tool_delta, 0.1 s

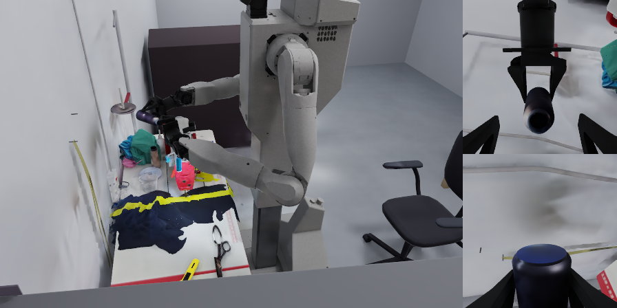R -388 770 1439, -78 13 -62, 13 99 5, 46. L -283 766 1349, -47 1 89, 11 99 5, 71. Base. Camera 1170, 0 56 83, 100 0 0

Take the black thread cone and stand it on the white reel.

R500500500500500500487 L495501526500502500501 B500500500
